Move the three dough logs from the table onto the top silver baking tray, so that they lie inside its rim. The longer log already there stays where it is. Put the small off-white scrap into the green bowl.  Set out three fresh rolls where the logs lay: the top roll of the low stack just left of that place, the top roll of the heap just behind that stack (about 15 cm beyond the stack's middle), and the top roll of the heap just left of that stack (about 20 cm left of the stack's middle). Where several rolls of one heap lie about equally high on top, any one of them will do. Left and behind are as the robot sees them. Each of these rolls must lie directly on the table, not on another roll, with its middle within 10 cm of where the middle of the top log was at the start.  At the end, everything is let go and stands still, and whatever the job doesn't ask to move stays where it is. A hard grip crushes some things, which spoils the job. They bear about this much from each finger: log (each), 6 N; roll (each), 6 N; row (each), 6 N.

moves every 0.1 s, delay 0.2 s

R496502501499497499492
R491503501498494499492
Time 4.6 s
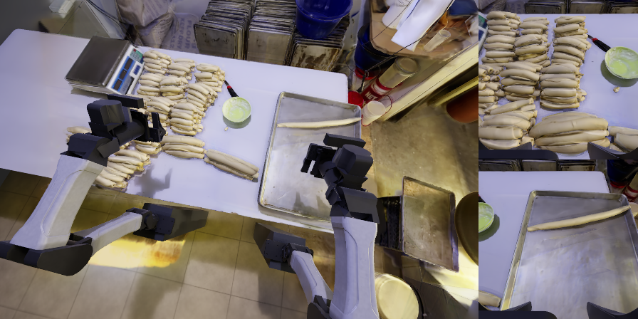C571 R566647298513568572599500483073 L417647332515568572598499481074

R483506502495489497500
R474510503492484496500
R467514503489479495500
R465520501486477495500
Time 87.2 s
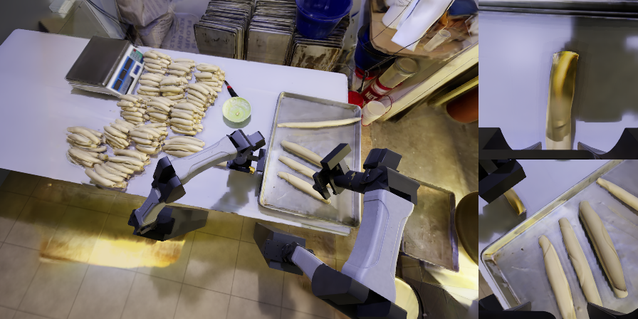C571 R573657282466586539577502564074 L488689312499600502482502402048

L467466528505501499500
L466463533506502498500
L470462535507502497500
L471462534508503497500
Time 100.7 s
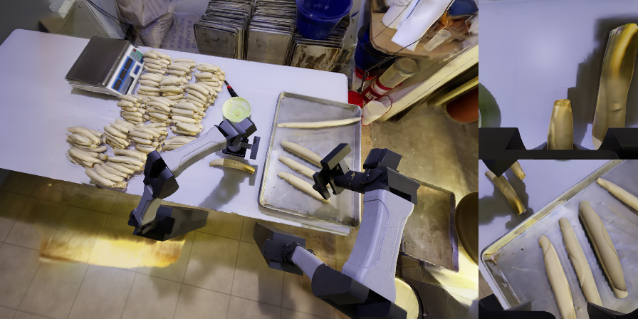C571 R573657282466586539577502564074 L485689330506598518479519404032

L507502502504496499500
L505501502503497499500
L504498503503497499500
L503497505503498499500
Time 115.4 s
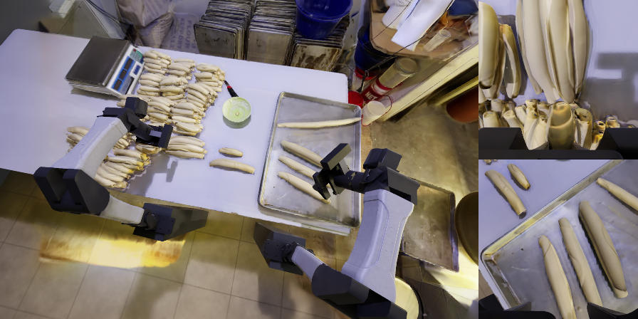C571 R573657282466586539577502564074 L398679336503599514478514403029

L536481482506495499500
L535483482505495499500
L535483482505495499500
L534483482505494498500
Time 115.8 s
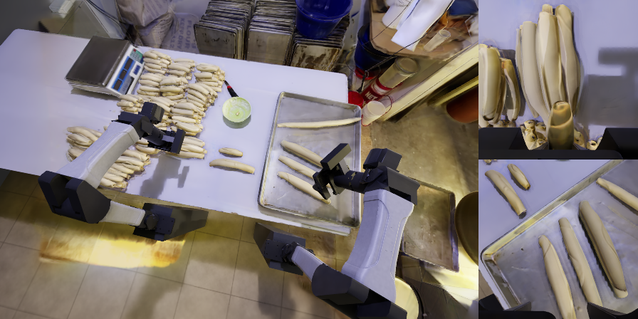C571 R573657282466586539577502564074 L412678331504599513478514404029

L534484480505494498500
L534484480505494498500
L535484480505494498500
L535484481505494498500
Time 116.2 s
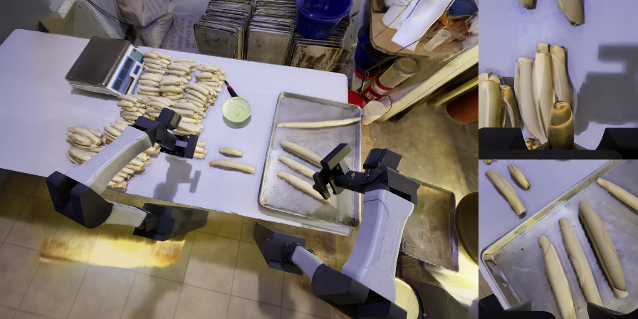C571 R573657282466586539577502564074 L425679325505599513478513403029

L535484482505494498500
L535484484504495497500
L536485486504495497500
L538486487504495497500
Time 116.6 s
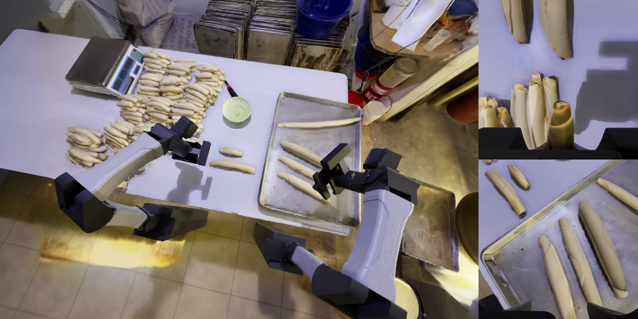C571 R573657282466586539577502564074 L437679318505599513478513403029

L538487485503495498500
L538487484503495497500
L538487485503494497500
L537487485503494497500
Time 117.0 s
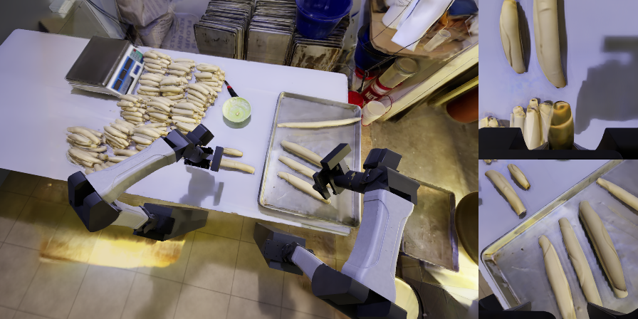C571 R573657282466586539577502564074 L450679313507599512478514403029

L537490485503495497500
L536493484502495497500
L535498484503495498500
L536502486503495498500
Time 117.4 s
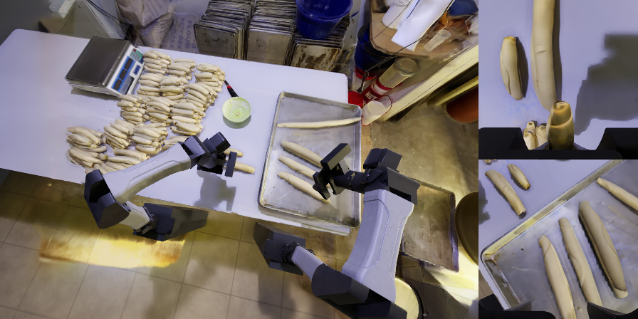C571 R573657282466586539577502564074 L463680307508599512479513403029

L535507488504496497500
L535509491505496496500
L525502497505496496500
L522502500505496496500
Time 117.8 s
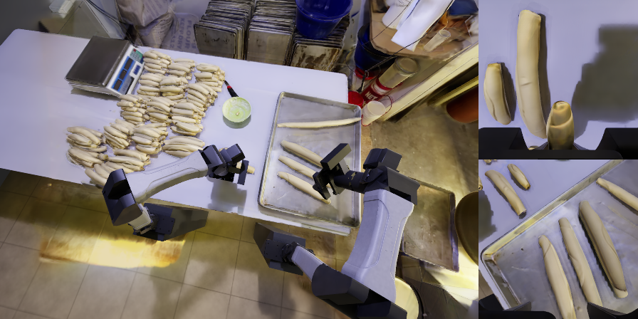C571 R573657282466586539577502564074 L473687301506599510480511403029

L520502502505496496500
L519503502504497497500
L516500502504498497500
L513498502504498498500
